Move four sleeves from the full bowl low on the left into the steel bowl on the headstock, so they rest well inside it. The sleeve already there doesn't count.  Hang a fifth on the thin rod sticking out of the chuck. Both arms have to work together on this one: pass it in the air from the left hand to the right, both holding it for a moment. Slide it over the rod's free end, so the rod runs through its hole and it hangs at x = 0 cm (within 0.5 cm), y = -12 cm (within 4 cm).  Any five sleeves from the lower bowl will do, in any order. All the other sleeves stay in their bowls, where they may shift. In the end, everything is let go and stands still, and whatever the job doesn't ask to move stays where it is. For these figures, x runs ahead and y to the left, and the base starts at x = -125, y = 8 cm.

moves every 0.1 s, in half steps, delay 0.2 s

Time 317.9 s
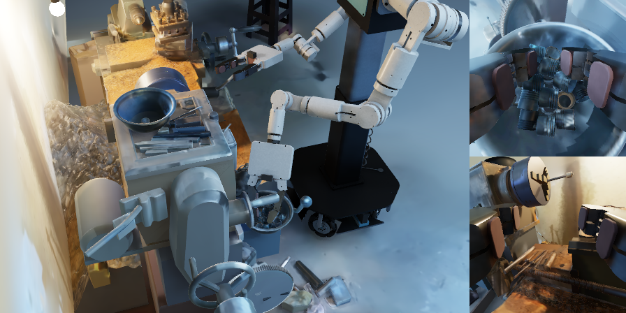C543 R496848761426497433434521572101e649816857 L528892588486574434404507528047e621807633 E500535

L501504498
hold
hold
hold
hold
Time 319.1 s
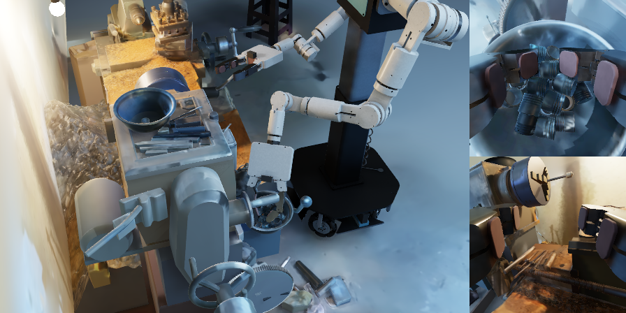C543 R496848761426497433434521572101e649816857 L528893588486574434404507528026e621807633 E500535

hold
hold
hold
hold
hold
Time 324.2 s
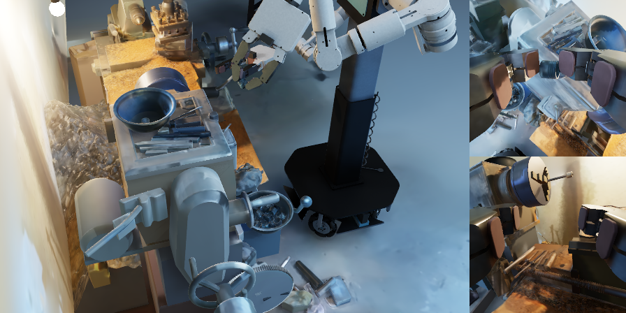C543 R496848761426497433434521572101e649816857 L504758611447573458421475556027e581756645 E500535

L380508498482526497500e501498488
L372518502482530497500e502500486
L370528503484530497500e502500486
L376538503486528498500e502498486
L380544502488528499500e502498486
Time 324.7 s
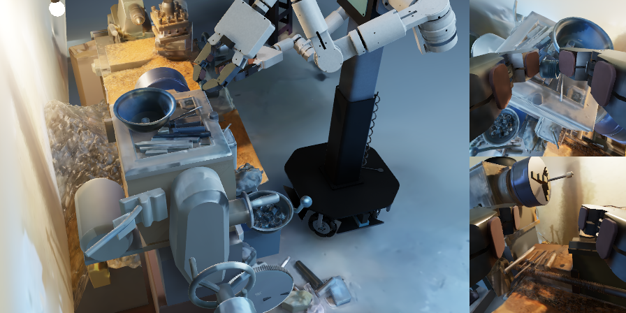C543 R496848761426497433434521572101e649816857 L470761612437568462440487579027e582755642 E500535

L386550506490528499500e502498486
L395556502489526501500e502498486
L407558498491522502500e503498488
L418558497494520500500e501496488
L429554494493518502500e501494488
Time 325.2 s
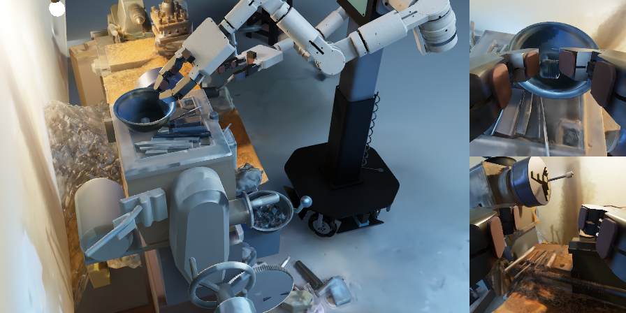C543 R496848761426497433434521572101e649816857 L439773614428564473462496592027e582755639 E500535

L440546491495514503500e503500490
L455544489495512503500e502498492
L465534490497510503500e502502492
L476524491498506501500e502498494
L487514494e501496498
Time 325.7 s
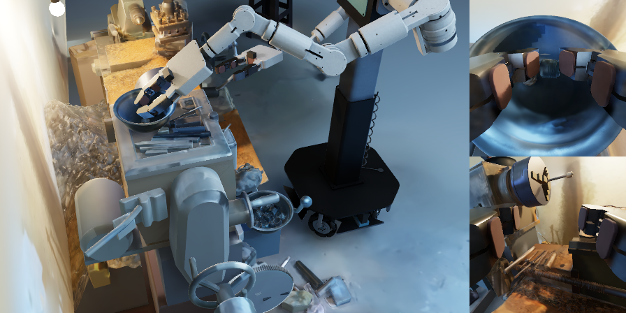C543 R496848761426497433434521572101e649816857 L425785613423561480475500597027e583755637 E500535

L496506499e501500498
hold
hold
hold
hold
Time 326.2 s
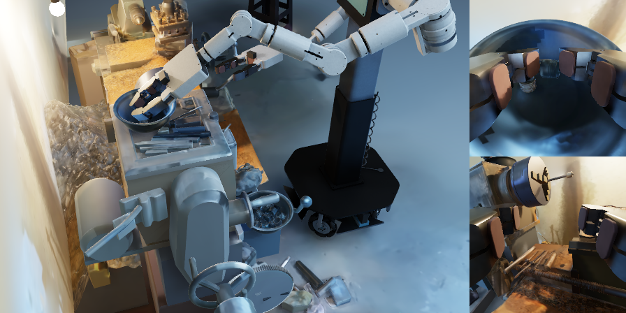C543 R496848761426497433434521572101e649816857 L422785612422560481477501597026e583754636 E500535

L502494499502500501540
L504484499502500501540
L508478500500500500525
L510474503500500500512
L508472502
L508470502
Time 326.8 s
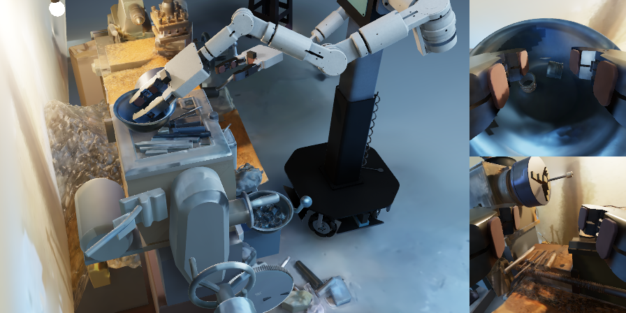C543 R496848761426497433434521572101e649816857 L423784612423561481477500597076e583753636 E500535

L506480502
L506482502
L510478501
L510472503
L508478502
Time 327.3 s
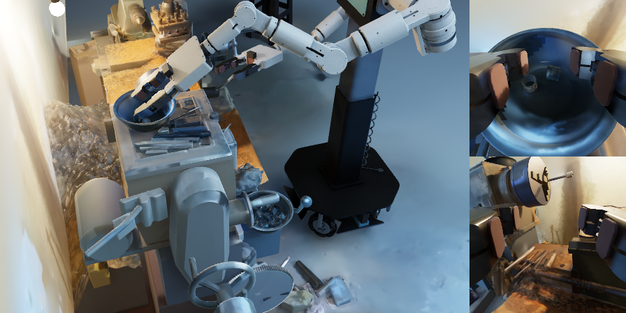C543 R496848761426497433434521572101e649816857 L426778613423561481476500597076e583752635 E500535

L506484502
L506486502
L502492499
hold
hold
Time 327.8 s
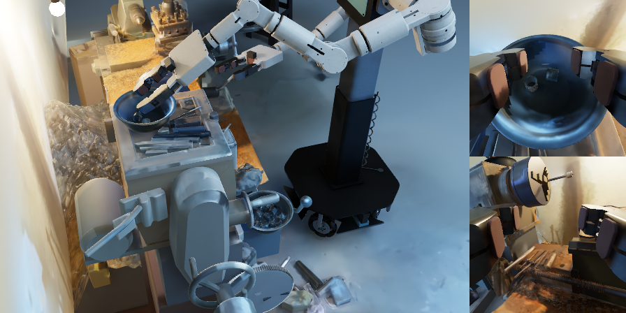C543 R496848761426497433434521572101e649816857 L427774613423561481476500597077e583751635 E500535

hold
hold
hold
hold
hold
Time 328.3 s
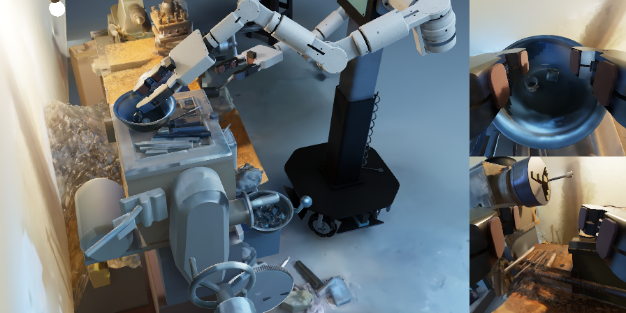C543 R496848761426497433434521572101e649816857 L427774613423561481476500597077e583751635 E500535

hold
hold
hold
hold
hold
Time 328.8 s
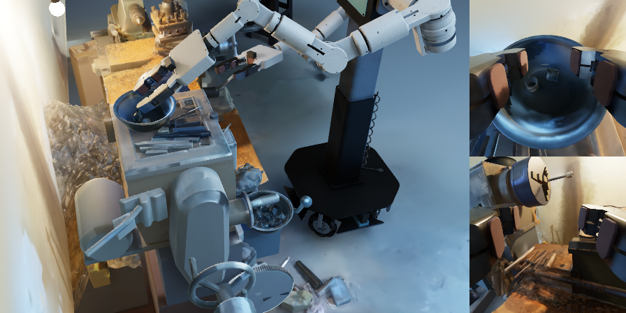C543 R496848761426497433434521572101e649816857 L427774613423561481476500597075e583751635 E500535

hold
hold
hold
hold
hold
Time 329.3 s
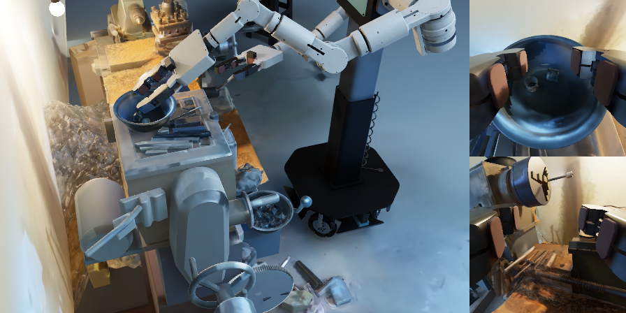C543 R496848761426497433434521572101e649816857 L427774613423561481476500597077e583751635 E500535

hold
hold
hold
hold
hold
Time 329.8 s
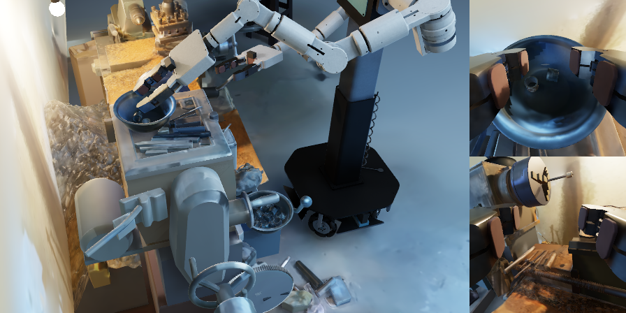C543 R496848761426497433434521572101e649816857 L427774613423561481476500597079e583751635 E500535

hold
hold
hold
hold
hold
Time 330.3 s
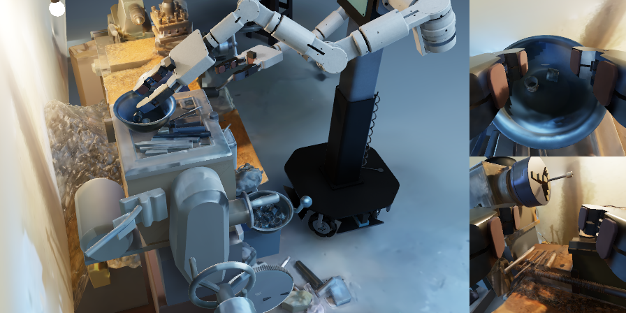C543 R496848761426497433434521572101e649816857 L427774613423561481477500597077e583751635 E500535

hold
hold
hold
hold
hold
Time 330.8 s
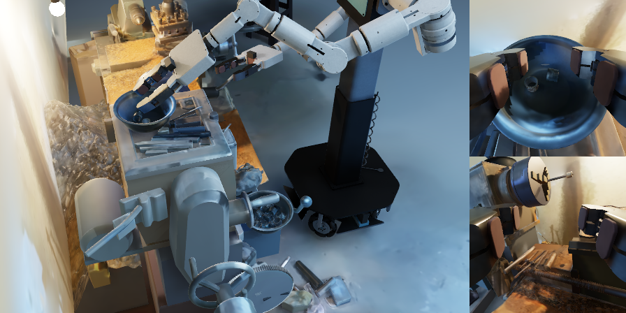C543 R496848761426497433434521572101e649816857 L427774613423561481477500597078e583751635 E500535

hold
hold
hold
hold
hold
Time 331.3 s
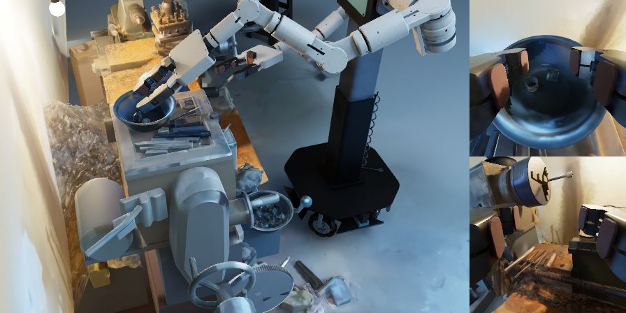C543 R496848761426497433434521572101e649816857 L427774613423561481477500597076e583751635 E500535

hold
hold
hold
hold
hold
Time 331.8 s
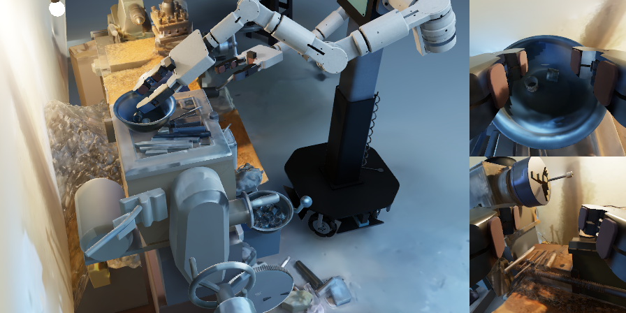C543 R496848761426497433434521572101e649816857 L427774613423561481477500597077e583751635 E500535

hold
hold
hold
hold
hold
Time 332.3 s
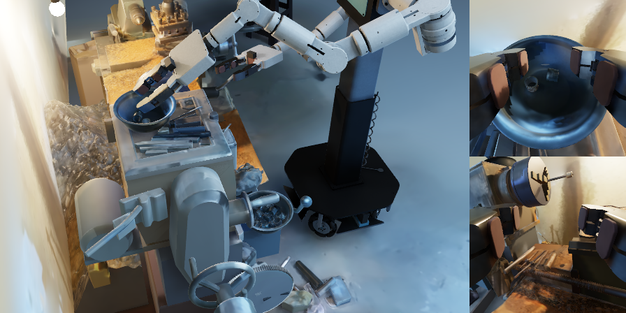C543 R496848761426497433434521572101e649816857 L427774613423561481477500597078e583751635 E500535

hold
hold
hold
hold
hold
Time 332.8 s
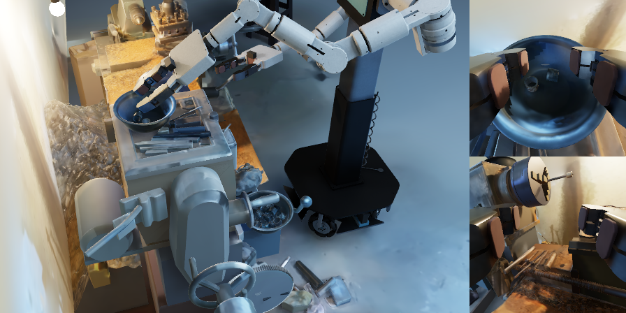C543 R496848761426497433434521572101e649816857 L427774613423561481477500597076e583751635 E500535

hold
hold
hold
hold
L505498504e500502500
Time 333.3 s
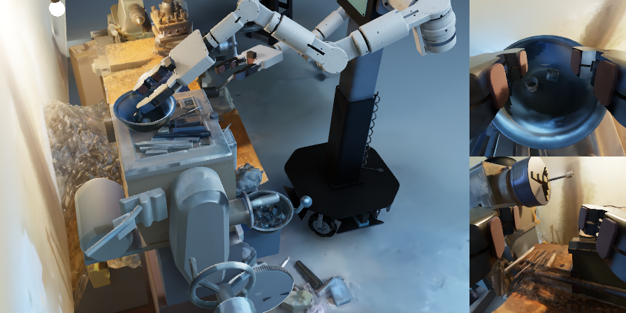C543 R496848761426497433434521572101e649816857 L427774613423561481477500597076e583751635 E500535

L517496505501500498500e500504500
L533492508500500494500e500502500
L549488510500498492500e501502498
L564484515500498492500e503508497
L578484517501500490500e504510495
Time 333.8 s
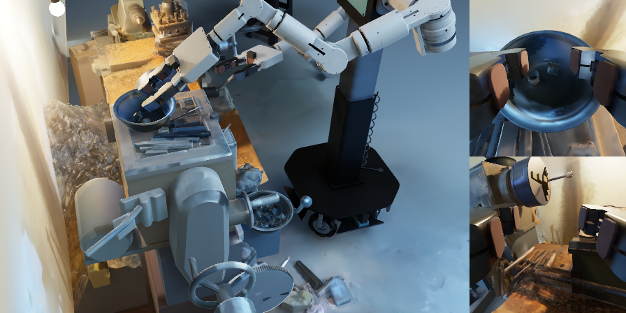C543 R496848761426497433434521572101e649816857 L434772614425564481476501597079e583752634 E500535

L594486515500500487500e504510495
L604486514500498487500e503510497
L613488512500498487500e504510495
L622490511500500485500e504510495
L626494506498500485500e503508497
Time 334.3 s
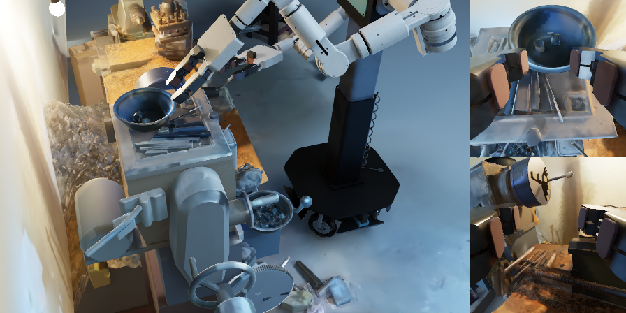C543 R496848761426497433434521572101e649816857 L458769618433571480475504597076e584754633 E500535

L625496501498500487500e506510495
L621500500497500489500e506512495
L611500497497498489500e503510497
L600504494496498491500e503506497
L581504493498500493500e503508497
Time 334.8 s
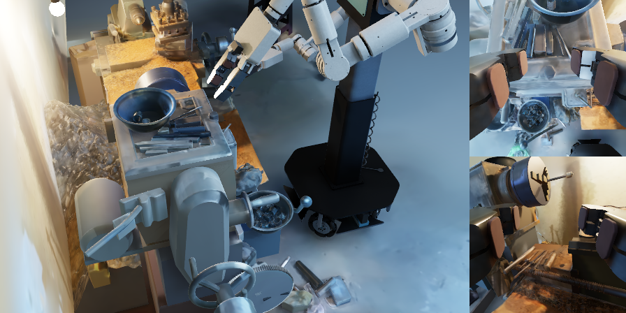C543 R496848761426497433434521572101e649816857 L491769618443579478475509596078e585756632 E500535

L558504494499500496500e502504499
L534500497e501502498
L511500499e500498500
hold
hold
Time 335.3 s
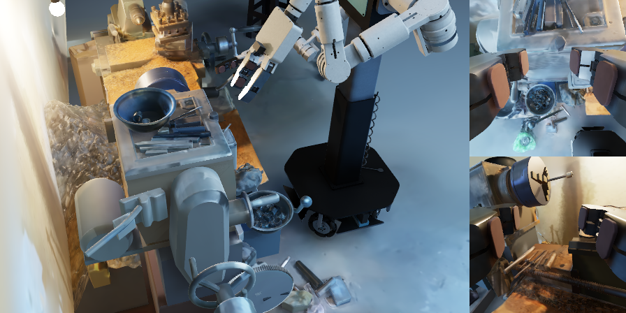C543 R496848761426497433434521572101e649816857 L508769617447582476475511596079e585758632 E500535

hold
hold
hold
hold
hold
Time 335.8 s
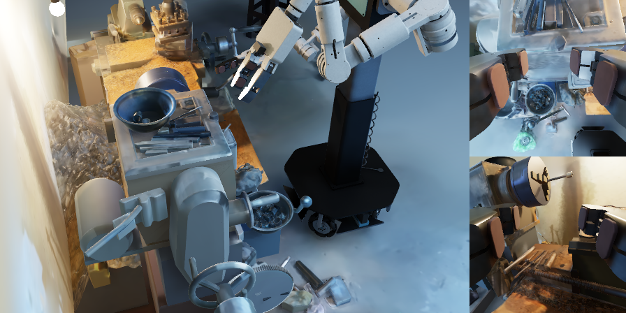C543 R496848761426497433434521572101e649816857 L508770617447582477475511596075e585758632 E500535

hold
hold
L497516497501498498500e502506499
L486560490506494495500e514536494
L480622475510488493500e533576487
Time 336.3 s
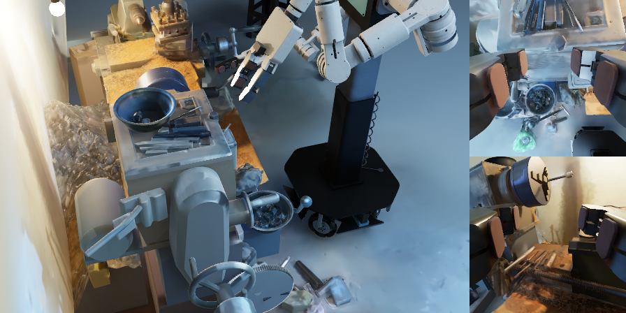C543 R496848761426497433434521572101e649816857 L508770617447582477475511596077e587760631 E500535

L482680463511482491500e555608483
L495728455512478489500e578628481
L516760453512478487500e599634483
L543772452511478484500e612626487
L567766455506480485500e619612491
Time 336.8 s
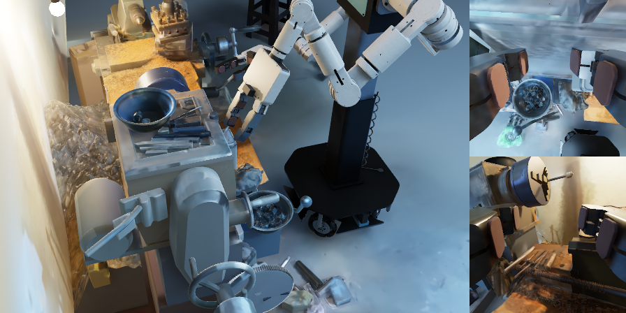C543 R496848761426497433434521572101e649816857 L503812609455587478462504592077e599782628 E500535

L585750458504482487500e623596492
L592714469504486487500e612572495
L581660478501490490500e586548498
L555596489500494494500e554528499
L524536497e519508499
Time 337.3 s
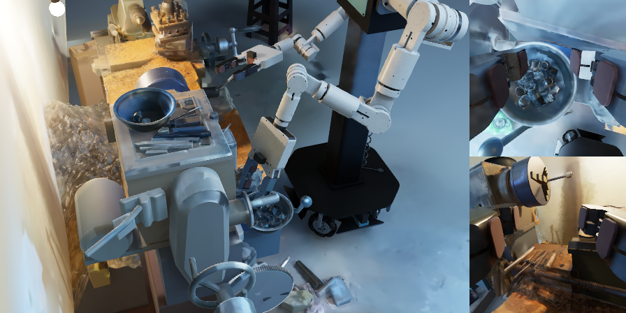C543 R496848761426497433434521572101e649816857 L522877598470592476446504584075e628807626 E500535

L506506500
hold
hold
hold
hold
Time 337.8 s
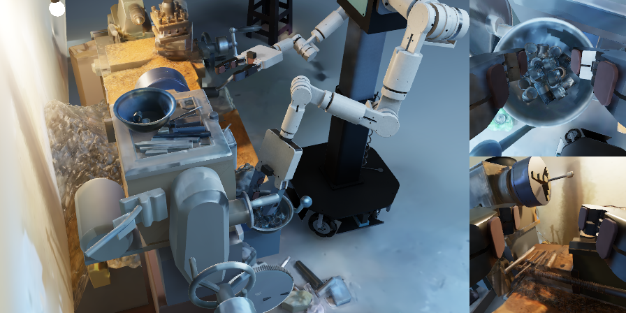C543 R496848761426497433434521572101e649816857 L526882597471593476445505584077e634810626 E500535

hold
hold
hold
hold
hold
